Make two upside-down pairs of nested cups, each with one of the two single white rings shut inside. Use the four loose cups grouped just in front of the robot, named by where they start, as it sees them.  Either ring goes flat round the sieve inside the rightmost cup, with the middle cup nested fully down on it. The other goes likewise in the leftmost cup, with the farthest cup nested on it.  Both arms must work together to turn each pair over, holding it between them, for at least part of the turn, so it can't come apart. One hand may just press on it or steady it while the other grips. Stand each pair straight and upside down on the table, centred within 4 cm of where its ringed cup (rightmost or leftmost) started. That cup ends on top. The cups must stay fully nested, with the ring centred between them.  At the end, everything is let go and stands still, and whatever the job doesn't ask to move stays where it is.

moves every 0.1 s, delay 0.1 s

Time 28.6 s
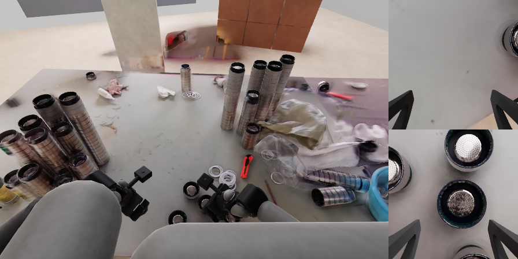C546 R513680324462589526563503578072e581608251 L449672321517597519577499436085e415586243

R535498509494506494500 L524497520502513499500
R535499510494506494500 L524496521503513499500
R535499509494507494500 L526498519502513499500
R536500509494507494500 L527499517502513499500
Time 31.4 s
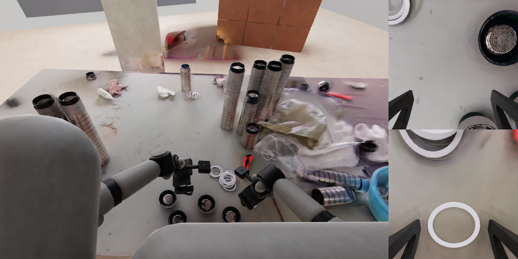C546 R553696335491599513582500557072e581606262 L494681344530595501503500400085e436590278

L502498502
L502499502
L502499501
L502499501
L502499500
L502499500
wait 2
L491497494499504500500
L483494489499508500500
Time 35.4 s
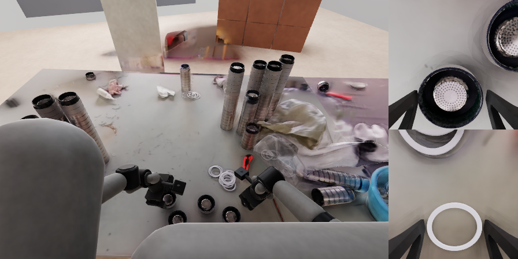C546 R553697335490599514582500557059e580606262 L472689333529595494475501403071e427585273

R500501498 L501499500500500500493
R500501498 L501499500500500500493
R501501498 L501499500500500500493
R500490497500500500506 L500488499
R498478496 L500477498
R501466497 L500467498
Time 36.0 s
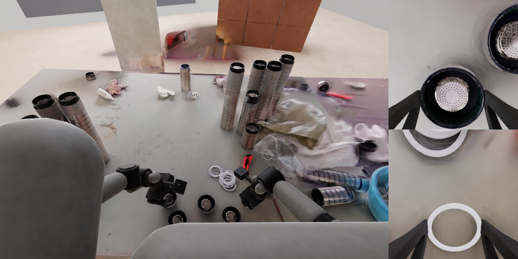C546 R552695334490598514582500558056e581606261 L473687333530595494475502403068e426584272

R504462499 L494464500
R500469494502498502500 L495472496499497501490
R496478489505496505500 L498482491499494501490
R493490479507493508500 L500491486499488501490
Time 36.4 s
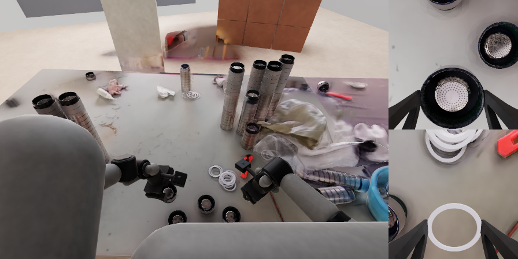C546 R551681334487598517580500559056e587604257 L473675333530595495477502403068e420577271

R490497474508491510500 L502495484499483500490
R490499470509490510500 L502498482499482500490
R489498471509490511500 L501501480499482500490
R488498470509490511500 L502501480499481500490
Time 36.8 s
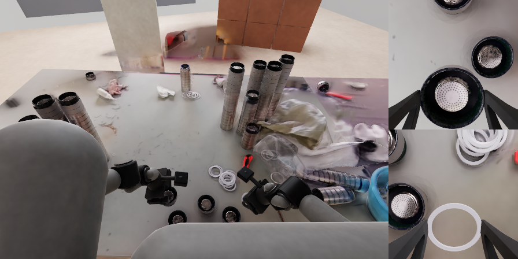C546 R547679326471591529572501569056e595601244 L474672328530595502500502400068e417575267

R488499470509490511500 L502501481499481500490
R487499470509490511500 L502500482499482500490
R487499470509490511500 L502500483500482500490
R485504480506493509500e508491491 L503501481500481500490
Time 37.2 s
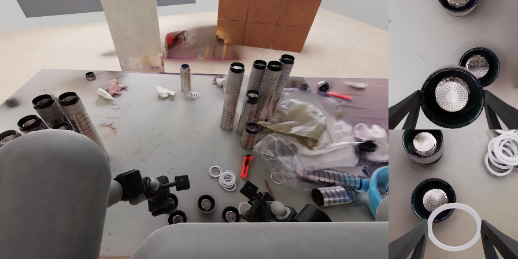C546 R541677317453580537562500578056e600597232 L475673322529595510526502403068e416577262

R484510489503495506500e500500500 L504502478499481500490
R488511503502498502500 L504503480498483500490
R490507512 L503503485499486500490
R490504512 L503503490499489499490
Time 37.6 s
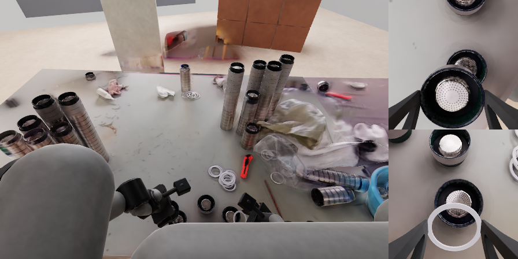C546 R536682312446575537557501582056e600596230 L476673316525595517549502413068e416581256

R493502508 L504501493499494499490
R497500504 L503503495
R498499503 L503505497e501499503
R499499502 L502507497e501499503
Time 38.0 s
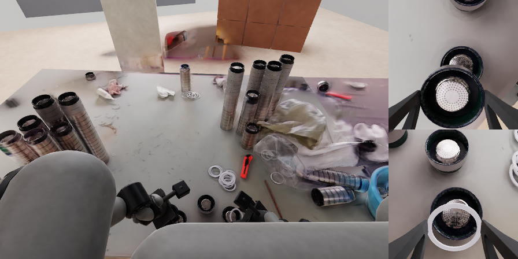C546 R534683314446575538558501582056e598599231 L476675313524595518556502417068e417583254

R499499502 L501507498
R499498502 L500505501
R499498502 L501506500
R499499502 L500504500
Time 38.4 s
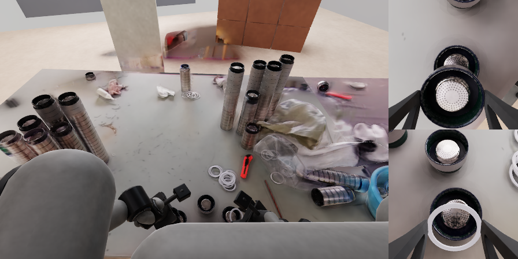C546 R534683314446575538557501582056e598599231 L477677312524595517556501417068e417583254

hold
hold
hold
hold
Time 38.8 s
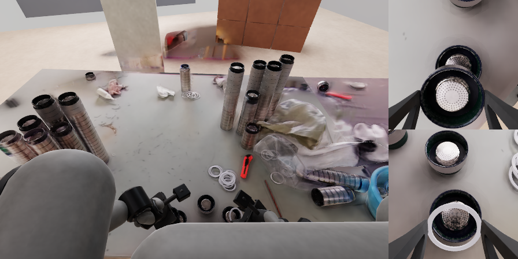C546 R534682314445575538557501582056e597599232 L477678312524595518556501417068e417584254

hold
hold
R496502503 L508500503500499501490
R492504506 L515501506
R491505507 L518506505
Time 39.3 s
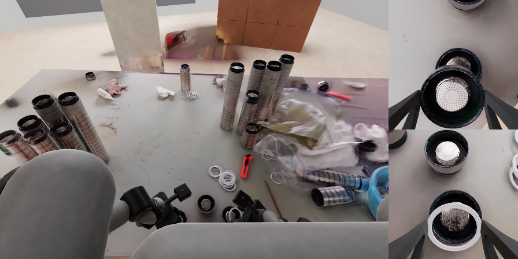C546 R533683315445575538557500582056e597599232 L479678312524595518557501418068e418585254

R495505506 L513511505500500499490
R498507503 L505514502
R499507502 L503513499
R499504500500500500514 L503507499500501499516
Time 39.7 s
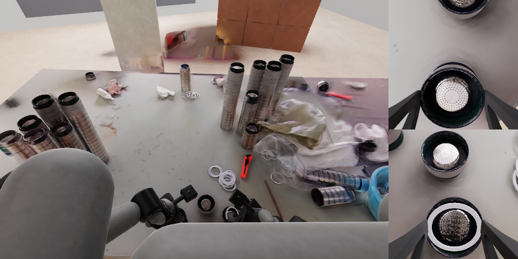C546 R531686317446575537557500582056e594602234 L482683314524595518557502418068e422590255

R499500501501500500512 L502502499499501500516
R499498501501500501508 L501499499499500500513
R499498501
hold
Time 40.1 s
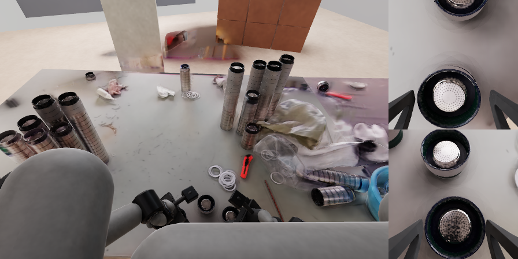C546 R531686317445575538557500582067e594602234 L483684313525595518556501417082e423591255

hold
hold
R501494501 L498506500504500494500
R502488501500501499500 L497512501508500488500
